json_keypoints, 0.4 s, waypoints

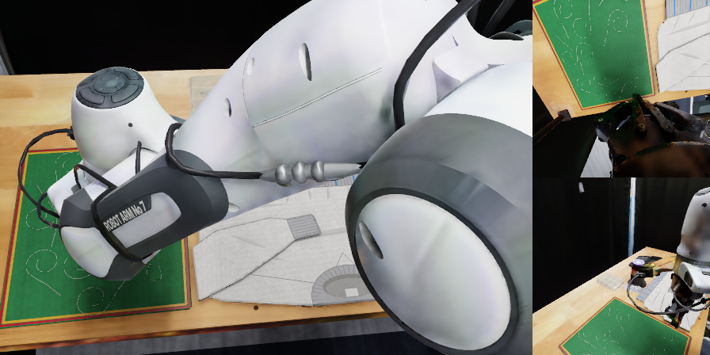R 385 334 114, -1 4 -100, -18 -98 -4, 1. Camera -8 214 856, 57 -10 -81, -6 -100 8
{"arm": {"points": [385.7, 328.7, 234.3, 386.5, 344.0, 114.8, 382.8, 323.7, 114.0]}}

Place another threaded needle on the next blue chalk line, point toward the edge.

{"arm": {"points": [384.0, 242.7, 357.4, 389.7, 251.6, 237.4, 378.3, 234.6, 237.3]}}
